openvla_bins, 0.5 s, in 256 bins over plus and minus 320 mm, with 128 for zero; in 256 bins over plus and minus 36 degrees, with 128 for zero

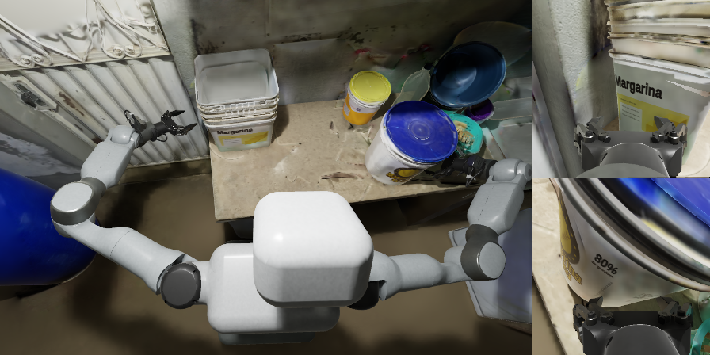R 692 -72 1148, -34 -18 92, 36 -93 -4, 89. L -328 -257 1147, 66 -44 61, 69 67 -27, 89. Camera 1126, 1 -39 -92

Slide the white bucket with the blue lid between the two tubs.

103 121 131 129 118 123 255 128 128 128 128 128 128 254
